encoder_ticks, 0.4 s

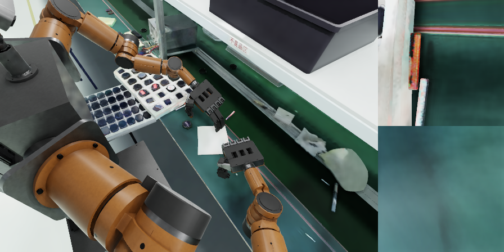R joints 108 -39 44 89 -28 13 -114, 417 -357 30, -14 -22 -97, -87 -44 22, 81, tips -95 -68 154, -128 -153 148, -104 -173 148, -37 -90 42, -19 -109 35. L joints -136 -93 -74 40 -77 -40 -95, 483 -32 28, -11 27 -96, 77 -58 -26, 136, tips -95 52 164, -170 195 126, -145 218 124, -37 91 42, -18 109 35. Camera 70 -559 823, 32 51 -80, 84 -54 0
3281,1610,2550,3059,1730,2194,752,81,-95,-68,154,-128,-153,148,-104,-173,148,-37,-90,42,-19,-109,35,498,992,1203,2502,1176,1598,972,136,-95,52,164,-170,195,126,-145,218,124,-37,91,42,-18,109,35

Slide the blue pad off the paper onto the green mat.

3275,1617,2555,3066,1730,2194,755,79,-95,-68,154,-129,-153,147,-104,-173,148,-38,-91,42,-19,-109,34,488,1007,1220,2535,1196,1587,913,115,-95,56,162,-154,181,139,-130,203,137,-37,91,42,-19,109,35
